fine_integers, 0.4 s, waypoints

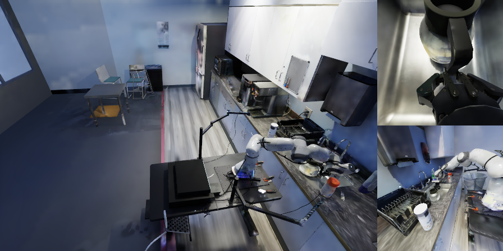R 681 -169 -73, 2 50 -86, 100 -6 -1, 27. Camera -796 -1037 1280, 16 81 -56, 98 -19 0
68121,-16925,-7314,-19880,-18631,-5231,2650

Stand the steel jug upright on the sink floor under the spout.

68797,-16140,-7404,-19378,-18680,-5564,21
